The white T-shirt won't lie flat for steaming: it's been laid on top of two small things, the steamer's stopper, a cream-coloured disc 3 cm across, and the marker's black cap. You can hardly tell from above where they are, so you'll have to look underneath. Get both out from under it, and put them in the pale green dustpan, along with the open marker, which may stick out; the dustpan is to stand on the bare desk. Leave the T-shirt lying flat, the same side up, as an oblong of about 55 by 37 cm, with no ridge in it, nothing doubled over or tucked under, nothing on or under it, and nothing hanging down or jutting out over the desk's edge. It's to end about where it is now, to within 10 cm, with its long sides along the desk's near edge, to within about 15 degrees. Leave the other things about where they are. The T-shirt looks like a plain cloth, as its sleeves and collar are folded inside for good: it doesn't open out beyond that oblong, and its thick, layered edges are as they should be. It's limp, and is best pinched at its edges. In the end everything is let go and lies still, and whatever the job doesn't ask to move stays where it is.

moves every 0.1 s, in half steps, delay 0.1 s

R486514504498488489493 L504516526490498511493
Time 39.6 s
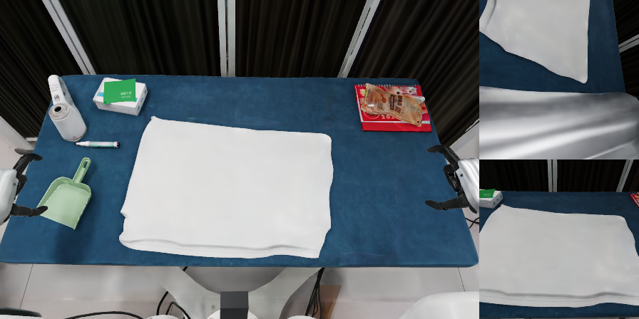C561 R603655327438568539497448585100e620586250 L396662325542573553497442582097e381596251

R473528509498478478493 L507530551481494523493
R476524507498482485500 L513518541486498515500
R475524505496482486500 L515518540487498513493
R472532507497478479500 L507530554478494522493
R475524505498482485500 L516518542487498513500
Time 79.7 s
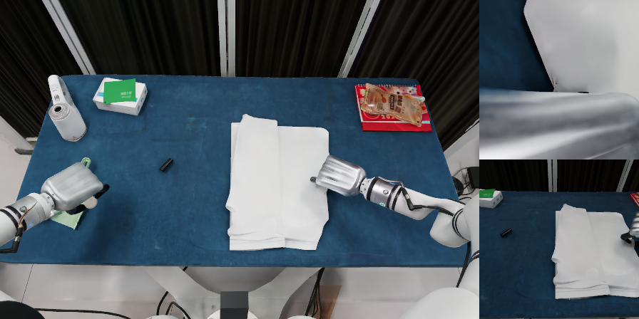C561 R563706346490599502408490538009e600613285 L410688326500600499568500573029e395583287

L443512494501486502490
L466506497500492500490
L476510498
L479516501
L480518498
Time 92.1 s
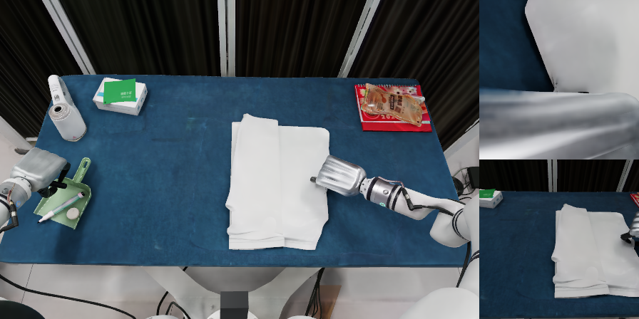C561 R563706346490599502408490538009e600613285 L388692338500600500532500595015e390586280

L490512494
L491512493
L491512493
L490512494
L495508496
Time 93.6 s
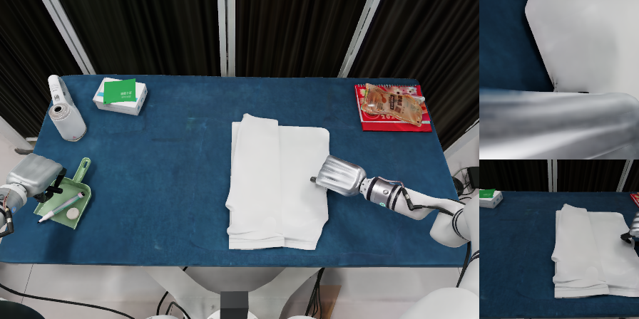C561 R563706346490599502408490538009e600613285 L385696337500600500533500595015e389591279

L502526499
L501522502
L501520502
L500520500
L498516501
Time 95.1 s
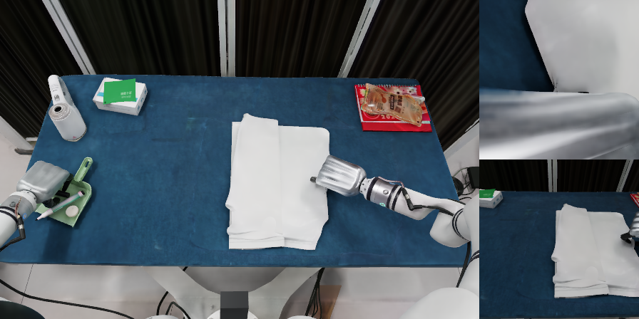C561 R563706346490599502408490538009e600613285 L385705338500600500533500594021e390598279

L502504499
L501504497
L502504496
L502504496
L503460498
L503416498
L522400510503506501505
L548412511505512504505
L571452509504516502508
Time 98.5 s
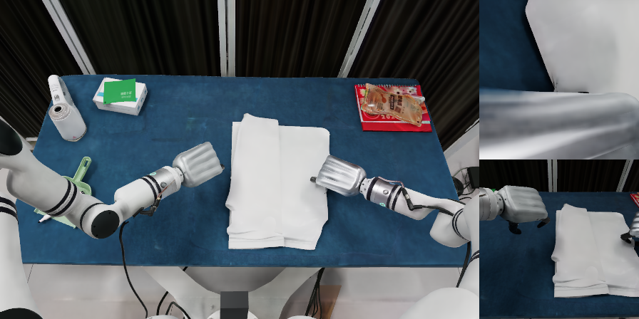C561 R563706346490599502408490538009e600613285 L481688346491597523592499540051e420592306

L573508505502516503505
L567520507501508502500
L562530507
L551530504
L527530502
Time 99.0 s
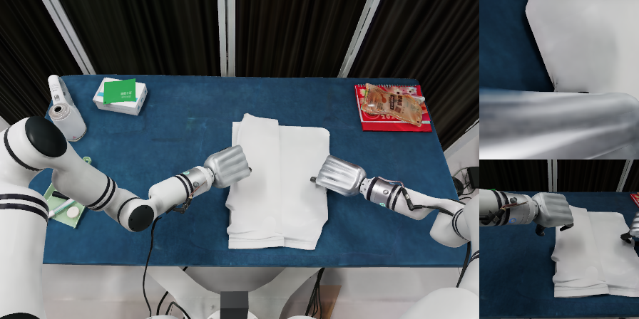C561 R563706346490599502408490538009e600613285 L497693347491597524594500534053e431598308

L508534502
L500526500
L497522499
L498522501
L498524501
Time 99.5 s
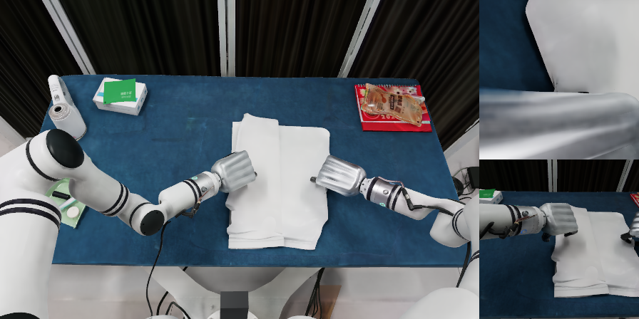C561 R563706346490599502408490538009e600613285 L498700348492597524594500534053e434604308

L500516500
L500514500
L498514501
L498512501
L498508501501500502482
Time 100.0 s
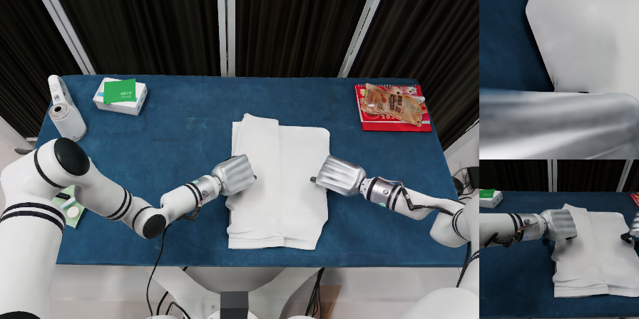C561 R563706346490599502408490538009e600613285 L498703348492597524594500534053e434607307

L498504501501500502482
L498506501500500500470
L498506501500500500479
L498506501500500500478
L498508501500500500486
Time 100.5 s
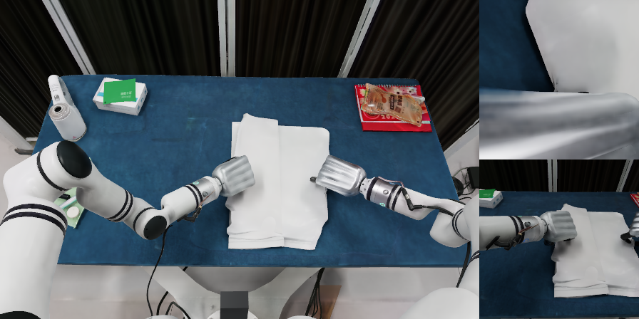C561 R563706346490599502408490538009e600613285 L499704347492597524594500533011e435609307

L496508500501500502495
L496504500501500502495
L496502500500498500495
L496502500
L497502502
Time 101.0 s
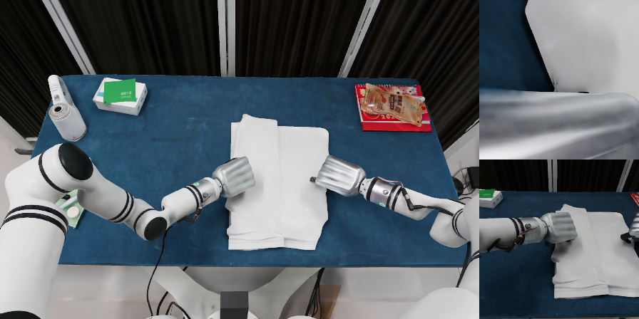C561 R563706346490599502408490538009e600613285 L499705347492597524594500533011e435609306

L497502502
L497500502
L497500502
L497500502
hold
hold
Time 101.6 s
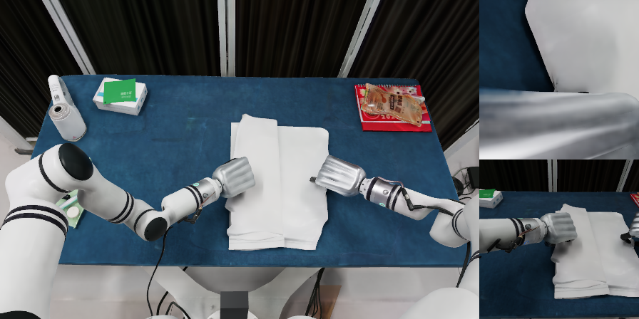C561 R563706346490599502408490538009e600613285 L499705347492597524594500533011e435609306

hold
hold
hold
hold
hold
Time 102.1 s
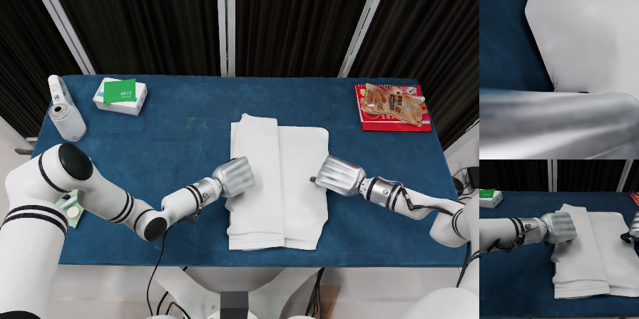C561 R563706346490599502408490538009e600613285 L498705347492597524594500533011e434609306

hold
L498488501
L497474502
L492450502
L489430502
L497452502
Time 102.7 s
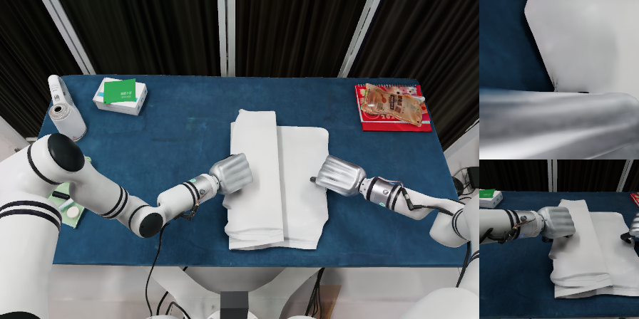C561 R563706346490600502408490538009e600613285 L496697347491597524594501534011e433604308

L505480501
R496500498 L508496498
L508496498
L507496500
L506496499
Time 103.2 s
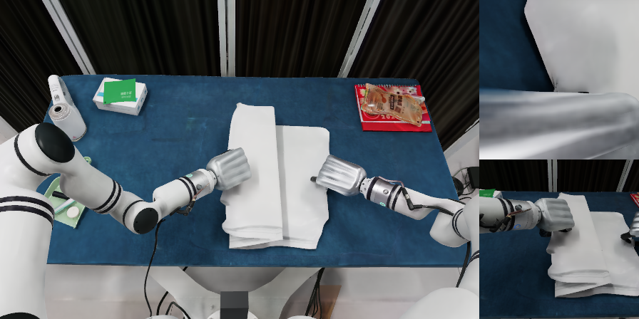C561 R563706346490600503408490538009e600613285 L496695348491597524594500534011e431600308

L504498500
hold
hold
hold
hold
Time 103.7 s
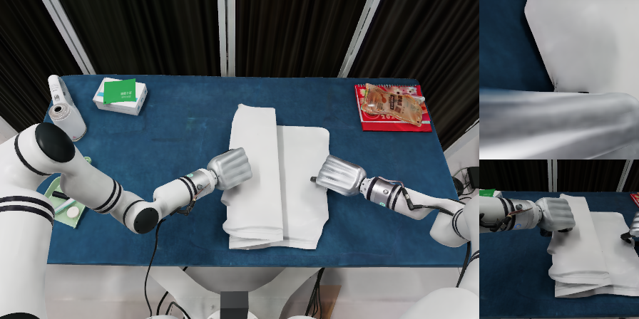C561 R563706346490600503408490538009e600613285 L496695348491597524594500534011e431598308

L488472500
L474446499
L473446502
L466450502
L456448501
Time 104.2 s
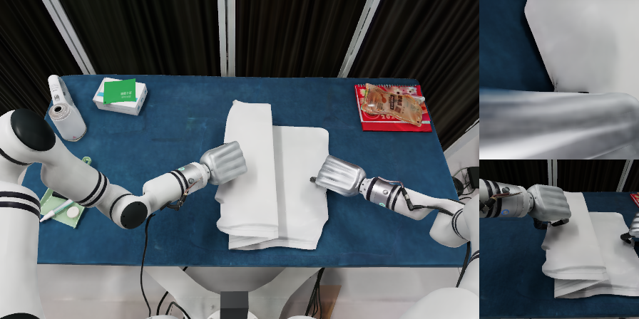C561 R563706346490599502408490538009e600613285 L492685347492597524594500533011e426590308

L454456502
L447464501
L437464500
L440470501
L437478500
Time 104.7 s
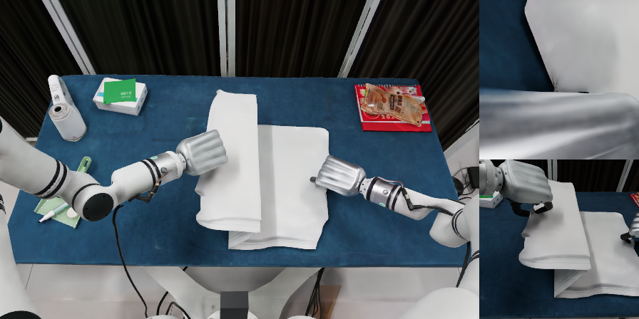C561 R563706346490599503408490538009e600613285 L479675348492597524594499533010e416579303

L430484500
L430490500
L430498500
L426504500
L428508501
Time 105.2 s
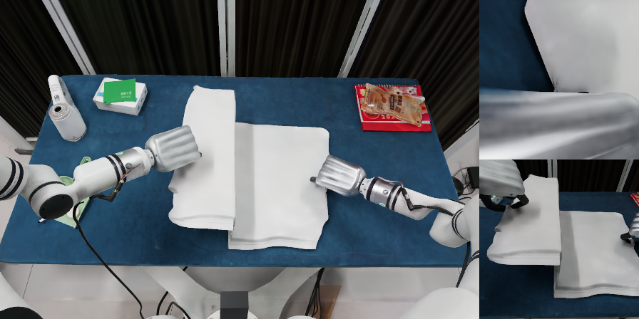C561 R563706346490599503408490538009e600613285 L463672347493597524594499533010e408575297

L431514501
L430522500
L433526500
L439534499501502502495
L442540500
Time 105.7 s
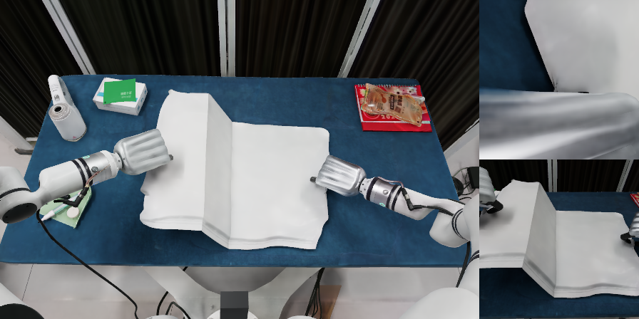C561 R563706346490599503408490538009e600613285 L447677348492597524594499533011e403578294

L450540497
L457544498
L459554497
L465548495
R501500502 L474548495
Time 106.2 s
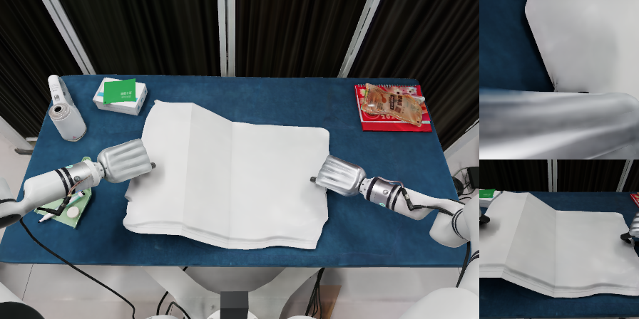C561 R563706346490599503408490538009e600613285 L436689348491597524594500533011e400589293

R503500501 L477550497
L481546495
L488538495
R502500499 L493532497
L492530495
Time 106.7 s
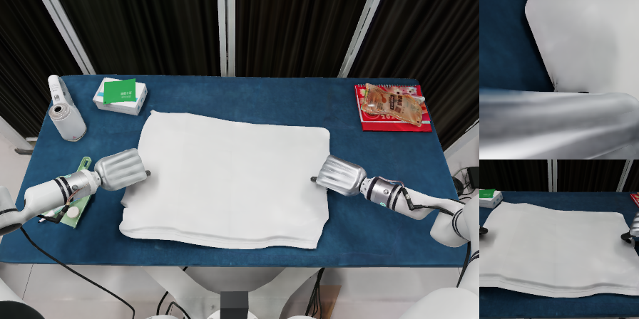C561 R563706346490599503408490538009e600613285 L432699348491597525594500533011e401600292

L493524497
L496516498
R502500499 L496514498
R504500500 L496516498
L496518498
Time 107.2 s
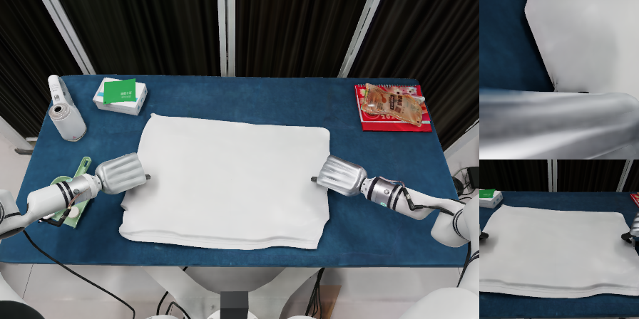C561 R564706346490599503408490538009e600613285 L431703348492597525595500532011e401605291

L496516498
L496514498
L496510498
L496506498
L496502498
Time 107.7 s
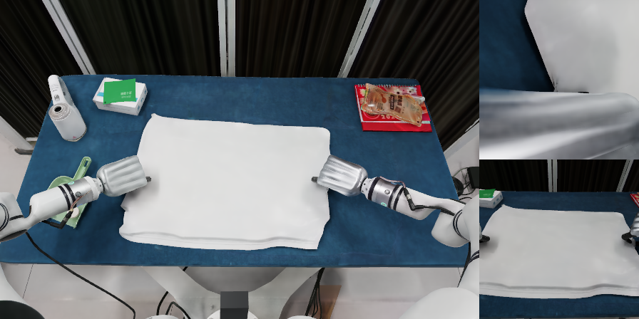C561 R564706346490599503408490538009e600613285 L431705348492597525595500532011e402608290

L496502498
L496502498
L496502498
L496502498
hold
hold
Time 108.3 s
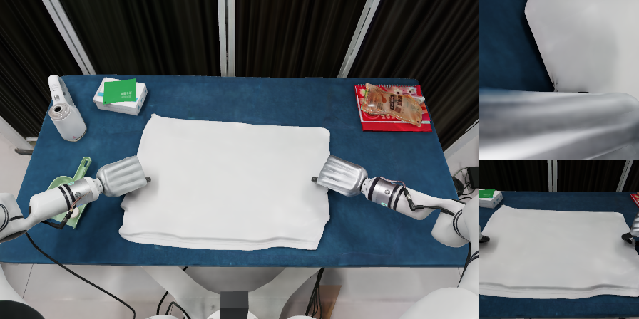C561 R564706346490599502408490538009e600613285 L431705347492597525595500532011e402608290

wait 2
R503498501500500500518 L498500501500500500517
R503498501500500500518 L498498501500500500517
R503496501500500500532 L498496501501500502534
R497492499501500502526 L504492500500500500526
R496464500501500502523 L506464499499500498523
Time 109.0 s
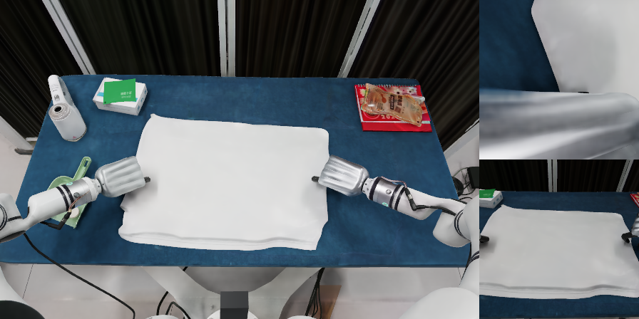C561 R565705346491600503408490538036e601610285 L429705347491597524594501533036e401605290

R497436499499500503513 L507438500499502498513
R508416482501500502514 L498420480502502499514
R518416457502500499511 L488418456502502499511
R526422431498502501513 L480420428499500498513
R533424422499502503509 L475422419499500498510
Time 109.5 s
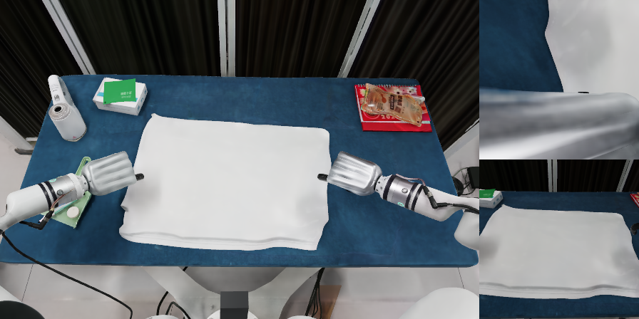C561 R567688337490600503408490538055e608593281 L427688339490596525595501532055e396589288

R532426413501500502512 L475426410498500497512
R530424414500500500510 L472424414499500498509
R517454450498500501506 L485454448499500498506
R505482485 L498482485
R496496500 L504496500
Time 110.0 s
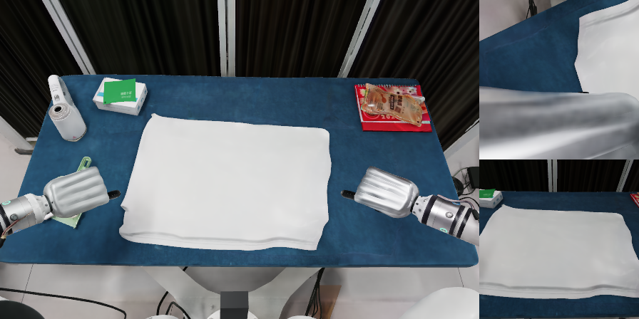C561 R574675322490600502408490539063e613578272 L421675324491597524594501533063e392575281

R496496500 L505498501
R496496500 L505498501
R496496500 L504498500
R496498500 L504498500
hold
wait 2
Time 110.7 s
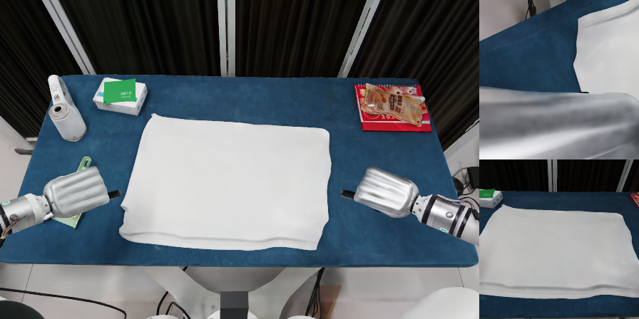C561 R573675322490599502408490539063e613578272 L421675324491597524595500533063e392575281

hold
hold
hold
hold
hold
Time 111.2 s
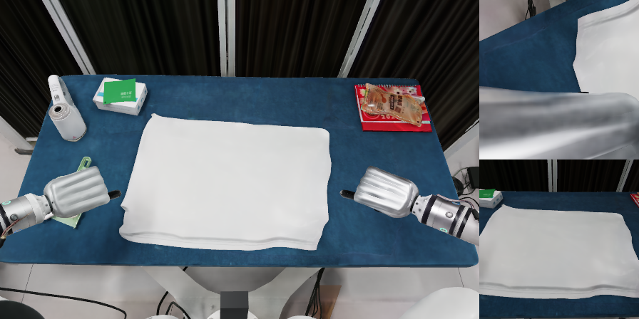C561 R573675322490599502408490539063e613578272 L422675324492597524595500532063e392575281

hold
hold
hold
hold
hold
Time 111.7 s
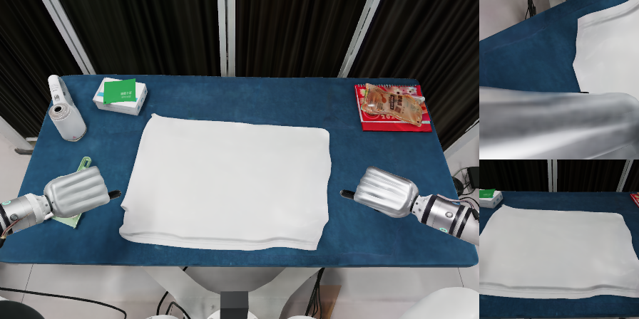C561 R573675322490599502408490539063e613578272 L422675324492597524595500532063e392575281

done
